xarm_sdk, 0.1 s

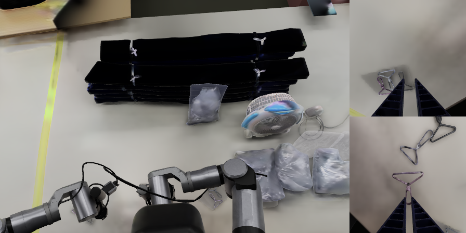R 248 -16 58, 0 -1 -100, 93 -38 0, 11. L 249 276 66, 8 2 -100, -75 -66 -7, 21. Camera 50 -44 1299, 44 -2 -90, -8 -100 -1
right.set_servo_cartesian([248.4, -15.8, 57.7, 179.9, 0.3, 67.8])
right.set_gripper_position(91)
left.set_servo_cartesian([249.2, 276.4, 65.5, -175.9, -2.4, -48.9])
left.set_gripper_position(171)

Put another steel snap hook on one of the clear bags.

right.set_servo_cartesian([245.0, -40.9, 57.9, 179.9, 0.2, 62.9])
right.set_gripper_position(0)
left.set_servo_cartesian([263.9, 251.6, 63.4, -176.7, -1.7, -54.2])
left.set_gripper_position(173)
